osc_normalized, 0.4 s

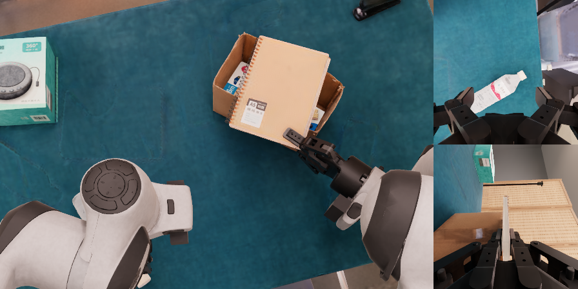R 435 -250 158, 75 66 -1, 2 -1 100, 9. L 300 53 246, -1 0 -100, -99 12 1, 85. Camera 118 -33 1252, 29 -6 -95, -21 -98 0

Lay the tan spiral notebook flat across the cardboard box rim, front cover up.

[0.002, -0.002, 0.000, 0.000, 0.000, 0.000, 1.00, 0.000, 0.000, 0.000, 0.000, 0.000, 0.000, -1.00]
